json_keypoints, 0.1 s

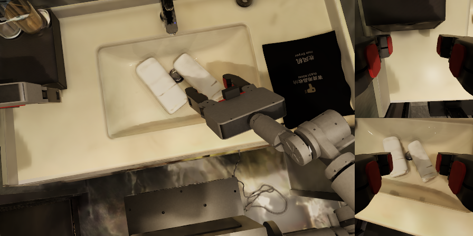R 476 -139 537, 55 19 -82, 20 -98 -10, 106. L 527 391 550, 22 -1 -98, -11 -99 -2, 106. Camera 214 7 1536, 18 -3 -98, -17 -99 0
{"right": {"points": [410.6, -161.8, 635.0, 463.6, -77.5, 543.1, 488.6, -200.4, 531.0]}, "left": {"points": [500.7, 392.0, 667.5, 520.1, 328.5, 549.4, 533.4, 453.7, 551.4]}}

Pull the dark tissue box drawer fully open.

{"right": {"points": [412.9, -163.6, 634.1, 466.0, -79.7, 542.0, 490.6, -202.4, 530.1]}, "left": {"points": [504.0, 362.8, 658.3, 522.5, 298.6, 540.4, 536.2, 423.8, 541.7]}}
